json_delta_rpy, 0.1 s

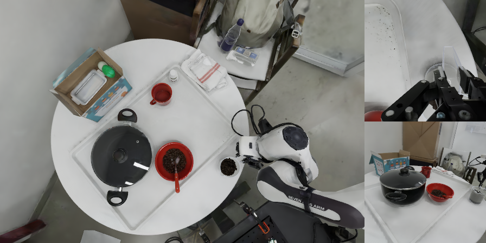R 386 -208 72, -2 23 -97, -100 -8 0, 25. Camera 508 5 981, 15 -10 -98, -56 -83 0

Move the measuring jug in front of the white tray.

{"arm": {"position": {"x": -0.2, "y": -0.3, "z": 0.1}, "grip": 0.00}}
